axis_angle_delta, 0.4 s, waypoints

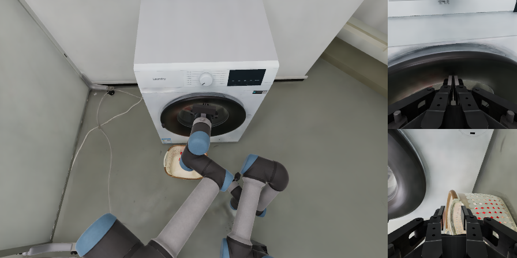R 530 -100 171, 83 54 -17, -14 -10 -98, 25. L 697 -14 672, 85 -16 -50, -18 -98 0, 2. Camera 224 58 1468, 41 -1 -91, -4 -100 0

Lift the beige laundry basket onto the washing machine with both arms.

right position: 0.0 0.0 0.0; rotation: 0.73 -0.49 0.47 0.1
left position: -2.9 0.4 3.3; rotation: 0.24 -0.93 0.28 0.4; gripper: 1.9
